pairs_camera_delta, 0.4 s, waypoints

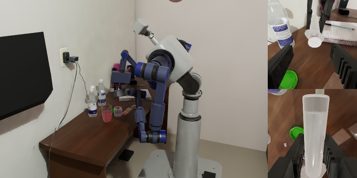R -118 7 2011, -17 94 29, 93 6 35, 17. L -96 26 1931, -30 1 95, 95 -11 30, 41. Base. Camera 847, 0 -94 -34

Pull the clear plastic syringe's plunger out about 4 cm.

R: position x=+0 y=+0 z=-1 rotation rx=-0.2 ry=+0.0 rz=+0.0 grip=-17 | L: position x=-1 y=+3 z=+10 rotation rx=-0.2 ry=+0.0 rz=+0.2 grip=-7 | base forward=+0 left=+0 turn_left=+0.0
